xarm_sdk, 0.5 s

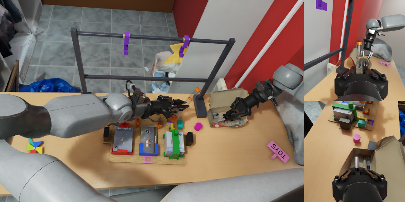R 427 -295 33, -9 49 -87, 99 16 -1, 14. L 440 -74 164, 17 -95 -26, -95 -23 21, 21. Camera 15 232 873, 53 -20 -83, -16 -98 14
right.set_servo_cartesian([427.0, -295.1, 33.0, -179.5, -29.9, 99.2])
right.set_gripper_position(129)
left.set_servo_cartesian([440.0, -74.2, 163.6, 141.5, -70.7, -39.5])
left.set_gripper_position(197)

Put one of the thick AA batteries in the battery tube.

right.set_servo_cartesian([433.5, -307.4, 59.7, -180.3, -30.0, 99.4])
right.set_gripper_position(29)
left.set_gripper_position(78)
